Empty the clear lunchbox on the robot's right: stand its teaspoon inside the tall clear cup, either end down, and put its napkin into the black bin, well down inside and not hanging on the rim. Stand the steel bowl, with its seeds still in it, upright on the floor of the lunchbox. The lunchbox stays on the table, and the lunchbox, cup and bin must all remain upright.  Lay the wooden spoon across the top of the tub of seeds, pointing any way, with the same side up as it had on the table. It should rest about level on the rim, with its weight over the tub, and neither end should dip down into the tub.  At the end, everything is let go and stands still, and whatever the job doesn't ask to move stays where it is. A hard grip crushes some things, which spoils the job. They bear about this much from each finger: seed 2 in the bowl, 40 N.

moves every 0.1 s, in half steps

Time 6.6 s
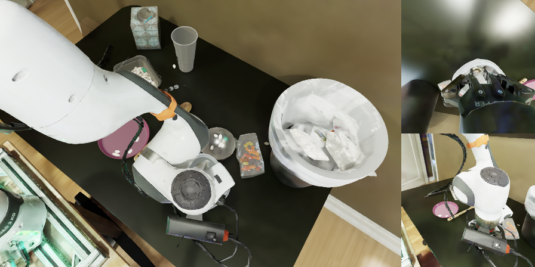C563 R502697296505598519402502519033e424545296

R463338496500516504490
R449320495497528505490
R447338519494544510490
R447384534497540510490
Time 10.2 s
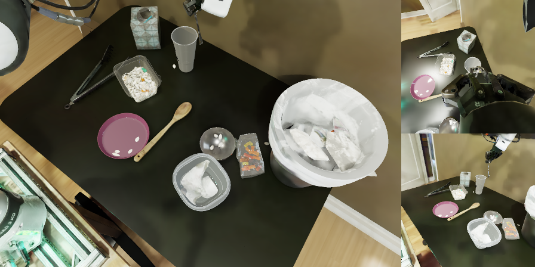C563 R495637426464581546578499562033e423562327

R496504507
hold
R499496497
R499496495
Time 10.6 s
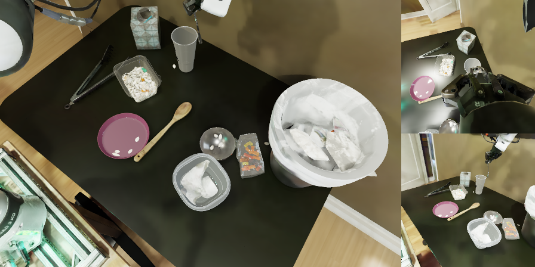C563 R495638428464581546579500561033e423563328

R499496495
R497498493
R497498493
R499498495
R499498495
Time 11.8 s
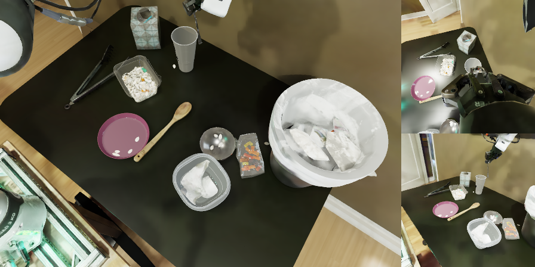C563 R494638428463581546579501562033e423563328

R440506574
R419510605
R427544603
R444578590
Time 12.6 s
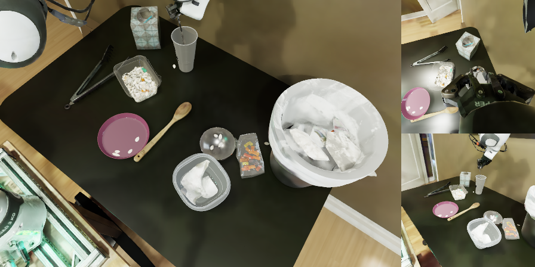C563 R480657444462581544579503561033e420571336

R512616503505500496490
R509594505506498494490
R508572507506498494490
R507560509506498494490
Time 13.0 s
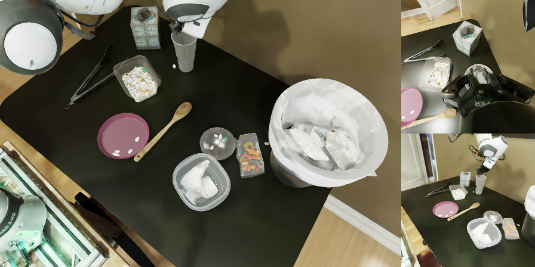C563 R481671443462581544579503561033e422577338

R507554509505498496490
R507554509505498496490
R508542510505500496490
R510528511506500494490
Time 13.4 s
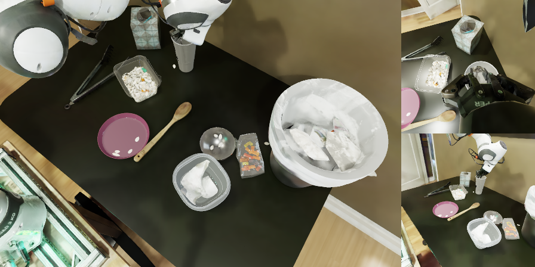C563 R481677442462581544579504561033e422579339

R509516512506498494490
R509510512508498495490
R509508512508498495490
R507510511506498494490
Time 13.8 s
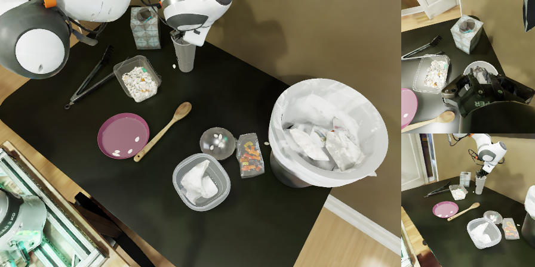C563 R481677443463581545579502561033e423580339

R507510509
R503508507
R502506504
hold
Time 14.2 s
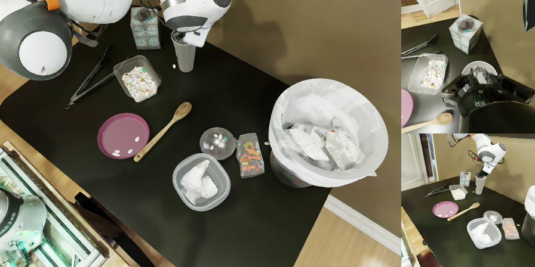C563 R482678444464581546579500562033e423580339

hold
hold
hold
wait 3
R498500499499500502514
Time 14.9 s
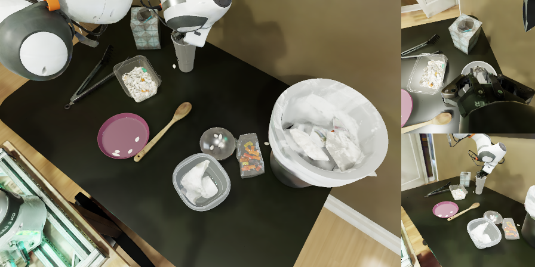C563 R482678444464581546579500562033e423581339

R498500499499500502509
R498500499499500502509
hold
hold
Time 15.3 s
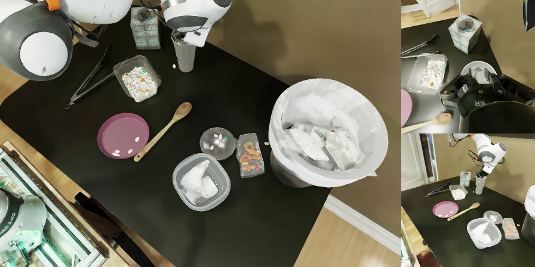C563 R482678444464581546579500562042e423581339

hold
hold
hold
hold
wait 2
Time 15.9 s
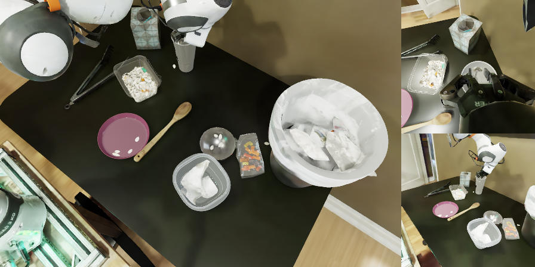C563 R482678444464581546578500562042e423581339

R501476494
R506454490
R520426470497504498500
R531402451495508497500
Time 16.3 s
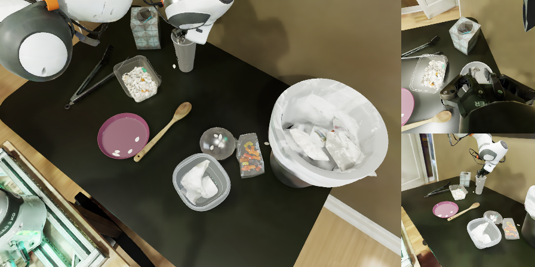C563 R484674443464581547579499562042e423579338

R551406407490516494500
R562418369484522492500
R547448332480528490520
R527470311477532491520
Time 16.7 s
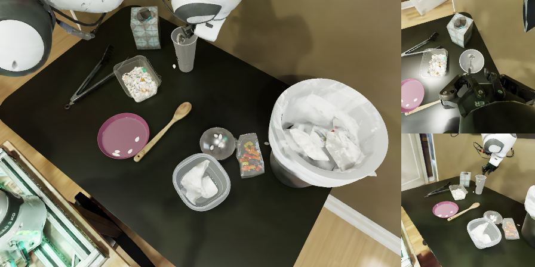C563 R496663428472585545584500554049e422568332

R497492302478534489517
R472504297477534488509
R454512296477534488500
R445512295476532490500
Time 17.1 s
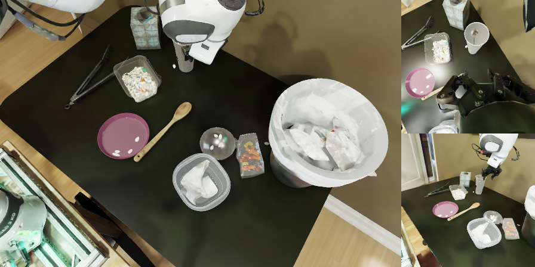C563 R499665402483591538592501540062e416554324

R443510296477532491500
R445510295479532492500
R447508296479532492500
R449508297479532492500
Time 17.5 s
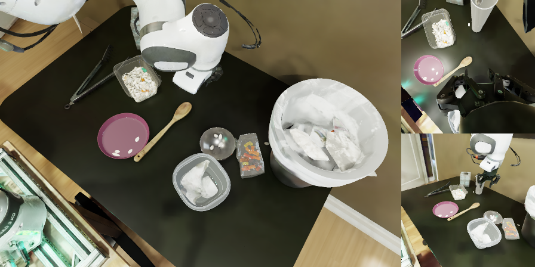C563 R496668377490595530596502527062e410544317

R448508302479532492500
R448508306481532493500
R452512311481532493500
R457516314482534494500
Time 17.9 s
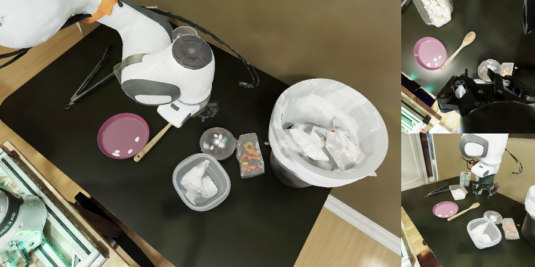C563 R494671348496598518599502512062e405537308

R479530324481534496500
R497544333480534498500
R524558358480532498500
R546570376479530497500
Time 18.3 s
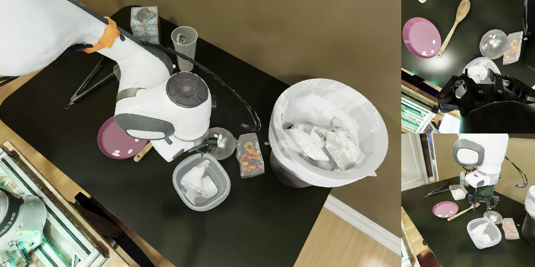C563 R494678321498600508600502493062e407537305

R551568407481524496500
R553562434483520497500
R541542466490512497500
R527524486496508495500
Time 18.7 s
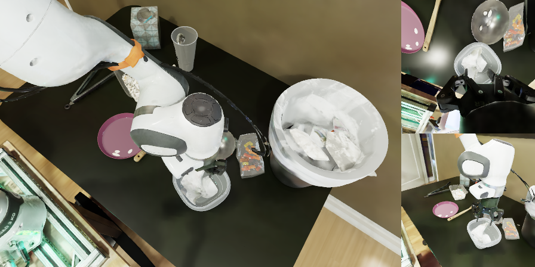C563 R500686311498600499599502485062e413542310

R514510499500506496500
R506502501502504497500
R504498500503504495500
R503498499503504495500
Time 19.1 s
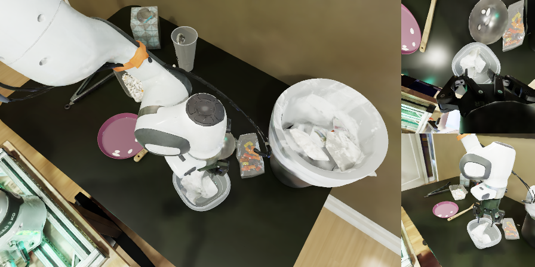C563 R501687311498600499599501484062e415544312

hold
hold
R495500497
R492500498
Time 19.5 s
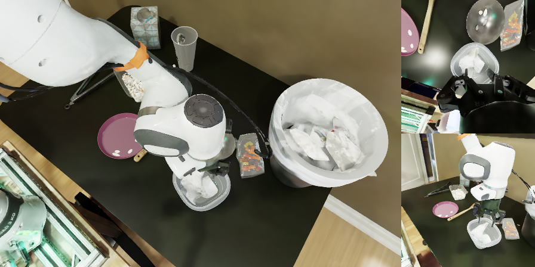C563 R502687311500600499598500482062e415544312

R494498499
R495496501
R496496502
R498494503
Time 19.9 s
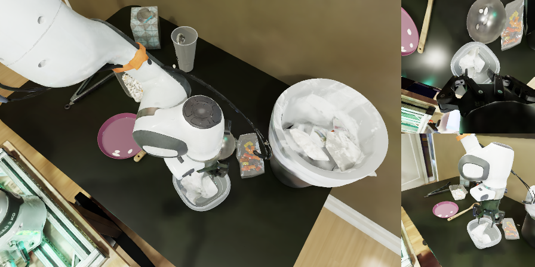C563 R502687310500600499598499482062e414544312

R498494503
R498496503
hold
hold
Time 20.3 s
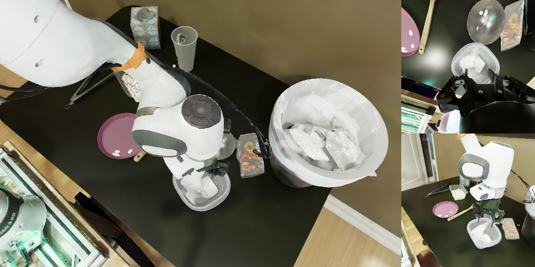C563 R502687311501600500598499482062e414543311

hold
hold
hold
hold
R500526500
